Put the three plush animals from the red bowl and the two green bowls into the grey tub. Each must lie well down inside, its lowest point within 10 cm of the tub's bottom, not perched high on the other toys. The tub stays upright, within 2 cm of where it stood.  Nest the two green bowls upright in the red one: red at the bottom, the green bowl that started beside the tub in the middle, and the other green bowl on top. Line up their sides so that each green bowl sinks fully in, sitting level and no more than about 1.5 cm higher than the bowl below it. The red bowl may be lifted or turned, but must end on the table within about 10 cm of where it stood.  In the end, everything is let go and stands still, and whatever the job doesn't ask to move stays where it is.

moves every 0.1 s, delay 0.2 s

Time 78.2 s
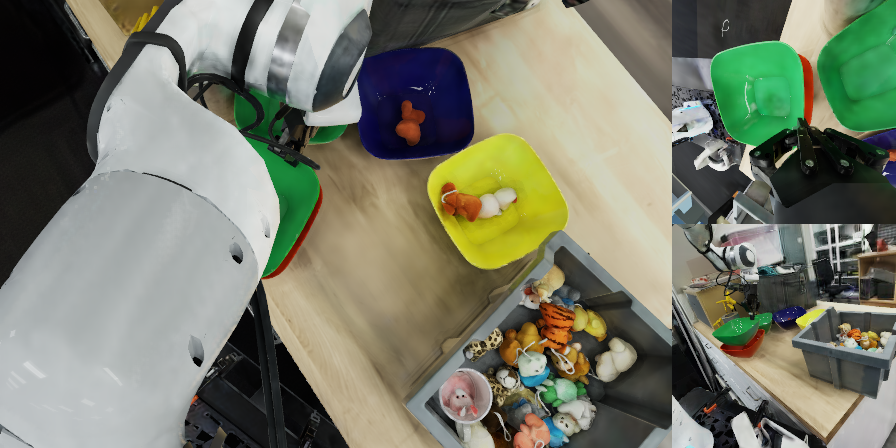C579 R485680310477592469549538578002e464568227

R500519503502499497498
R500515502502499497498
R500514500501499497498
R500513499501499497498
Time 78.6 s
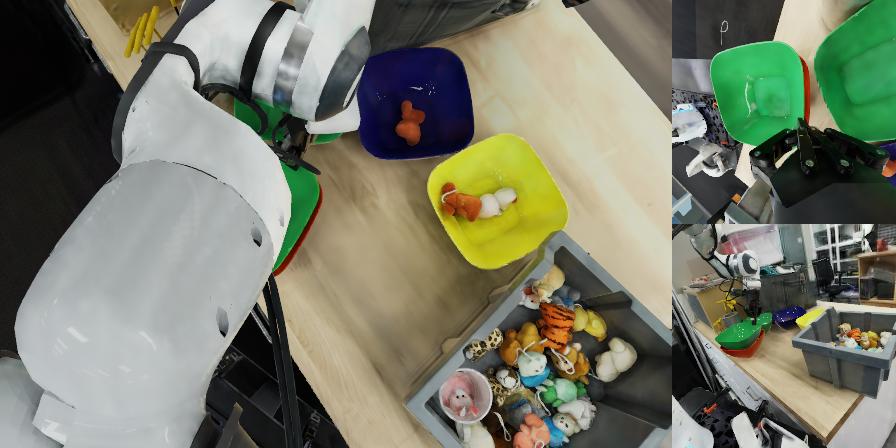C579 R485687311477592469549539578002e465571230

R499514498501499497498
R499514498502499497498
R499514497502499497498
R499511497501499497498
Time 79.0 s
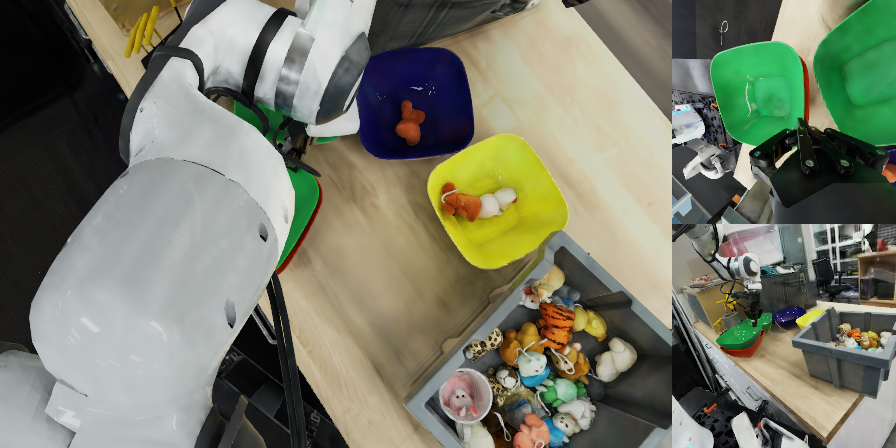C579 R484689311476592469549539578002e466572231

R500508497501499497498
R500506498501499496498
R501505499502499496498
R501504499502499496498
